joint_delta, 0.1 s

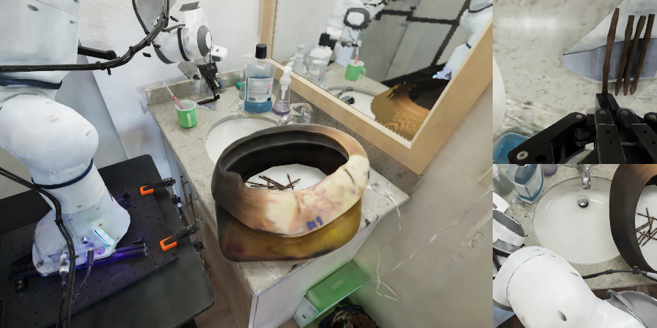R joints 30 31 7 -110 -24 149 55, 543 393 38, 22 -1 -98, 1 100 -1, 4. Camera 128 -498 565, 40 60 -69, 85 -52 3

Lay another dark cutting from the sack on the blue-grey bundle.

R514522489523493502524497
